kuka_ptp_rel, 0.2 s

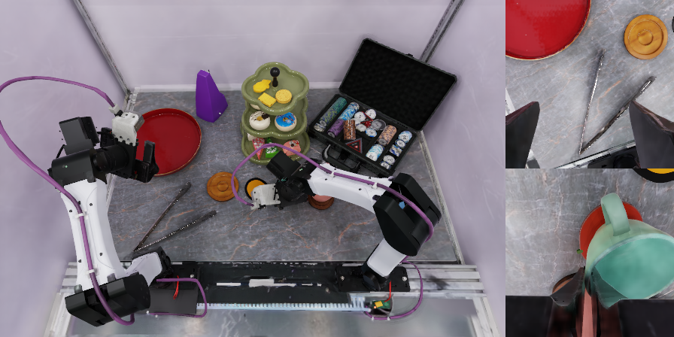R joints 47 95 60 -41 -1 -58, 237 -85 54, 15 19 -97, 95 26 19, 6. L joints 20 61 75 -67 26 30, 241 329 271, 66 -24 -71, -34 -94 0, 86. Camera -163 5 954, 49 4 -87, 2 -100 -3

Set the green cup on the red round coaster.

R: PTP_REL {A1 0.12, A2 -0.19, A3 0.02, A4 0.23, A5 0.04, A6 0.13}
R: GRIP(0.0)
L: GRIP(87.0)
